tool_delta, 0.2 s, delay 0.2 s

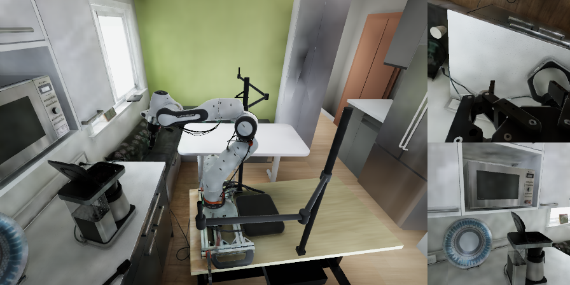R -384 626 1054, -33 94 4, 25 13 -96, 87. Camera 976, 0 50 87, 100 0 0

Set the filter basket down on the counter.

R474524493498496499484
